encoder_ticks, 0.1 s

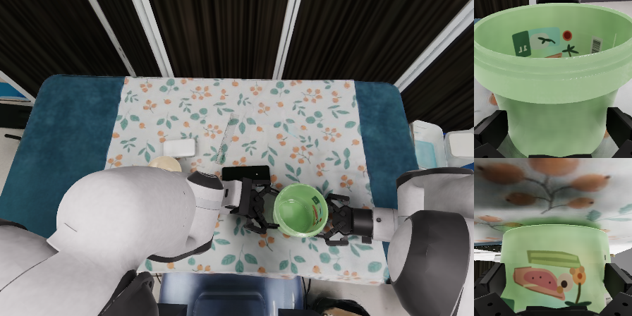R joints 8 32 -35 -141 76 94 -36, 373 -232 54, 13 91 -40, -99 15 2, 85. L joints -23 27 -1 -135 -100 118 115, 387 -124 74, -9 -92 -39, -100 9 1, 85. Camera 251 -2 828, 36 1 -93, 4 -100 1
2144,2412,1649,441,2911,3113,1633,85,1787,2357,2034,511,908,3390,3361,85

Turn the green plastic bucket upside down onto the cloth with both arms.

2116,2386,1658,447,2873,2983,1753,85,1816,2373,2018,537,938,3264,3247,85
